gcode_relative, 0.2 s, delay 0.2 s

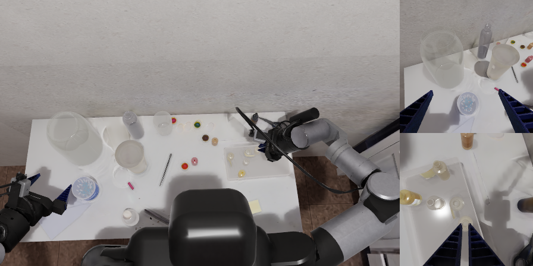R 392 -237 54, 11 48 -87, 97 -22 0, 11. L 245 423 282, 77 -30 -56, -35 -94 2, 103. Camera 42 -5 1254, 33 -1 -94, -4 -100 0

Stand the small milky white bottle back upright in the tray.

T1 G91 G1 X0.0 Y-0.2 Z0.4 A-0.1 B0.3 C0.1 S26.7
